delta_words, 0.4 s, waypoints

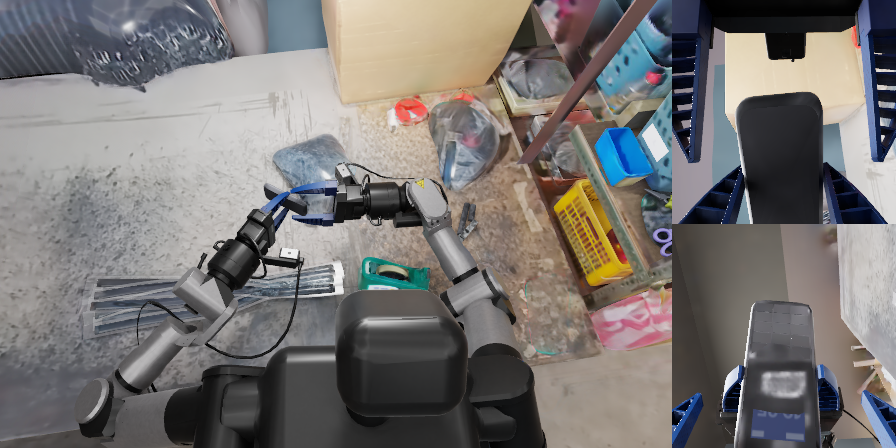R -86 872 445, -100 -6 -8, -6 99 -12, 101. L -115 871 455, 51 14 85, -6 99 -13, 48. Camera 1218, 0 91 42, 100 0 0

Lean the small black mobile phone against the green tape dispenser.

R right 0 tipaway 0 close 41 L right 0 tipaway 0 close 44
